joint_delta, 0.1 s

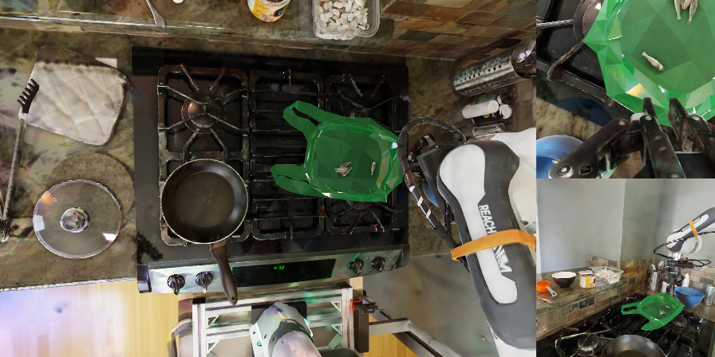R joints -26 3 -4 -121 2 122 31, 475 -268 173, -2 3 -100, 89 46 0, 20. Camera 452 209 770, -1 -21 -98, 0 -98 21

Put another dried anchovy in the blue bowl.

R525477522456492538603501
